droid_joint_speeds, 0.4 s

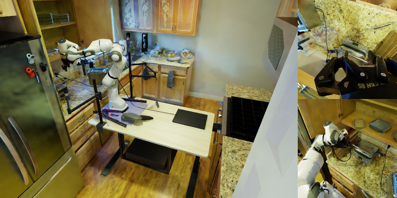R joints 3 -34 24 -128 -11 109 12, 411 161 437, 35 -27 -90, -19 91 -35, 55. Camera -1023 1468 1090, 32 -80 -50, -93 -38 0

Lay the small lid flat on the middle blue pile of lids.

[-0.07, 0.23, 0.27, 0.26, -0.51, 0.07, -0.10, 0.33]
